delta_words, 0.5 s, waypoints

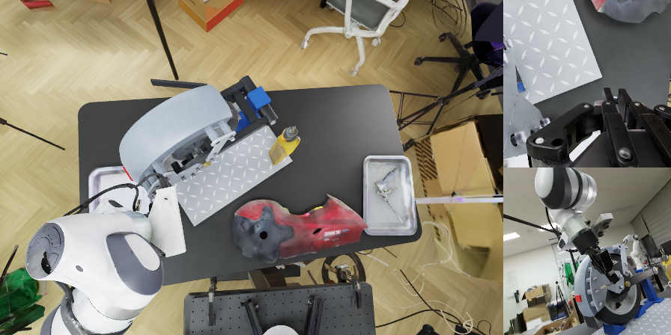R -122 676 -46, 30 95 3, 20 -3 -98, 12. Camera 904, 13 98 17, 99 -13 0

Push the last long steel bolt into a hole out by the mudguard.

R right 85 up 74 away 33 tipaway 1 cw 39 tipleft 1 close 12
